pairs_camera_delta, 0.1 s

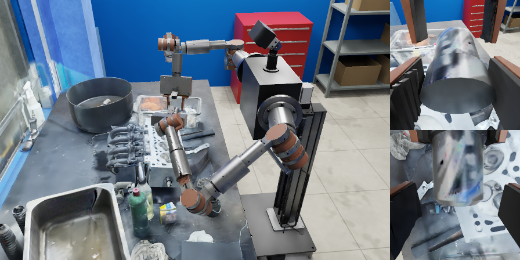R -93 -110 1576, -5 97 26, -99 -8 11, 59. L -98 -69 1535, 12 -24 96, 99 7 -11, 42. Camera 1107, 0 -83 -56

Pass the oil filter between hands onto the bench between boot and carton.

R: position x=+0 y=-30 z=-2 rotation rx=+0.0 ry=+0.2 rz=-0.1 grip=-1 | L: grip=-42
